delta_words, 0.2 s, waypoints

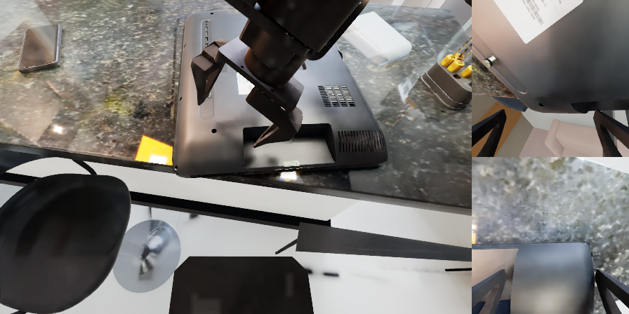R 162 271 584, 9 94 33, 99 -12 7, 99. L -6 238 200, -45 89 -7, 80 36 -48, 99. Base. Camera 308, 0 87 50, 100 0 0

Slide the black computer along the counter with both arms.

R right 2 tipleft 1 close 1 L left 2 down 12 tipaway 0 B500500499
